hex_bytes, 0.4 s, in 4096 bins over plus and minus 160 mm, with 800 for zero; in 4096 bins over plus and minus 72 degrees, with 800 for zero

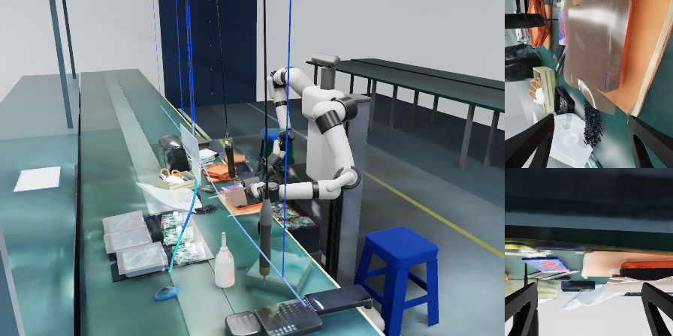R 40 790 2021, -60 74 -29, 43 0 -90, 88. L -20 740 1711, -32 52 79, 27 85 -45, 60. Camera 848, 0 34 94, 100 0 0

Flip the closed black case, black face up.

8008008008008008000008097F98158008008004FA
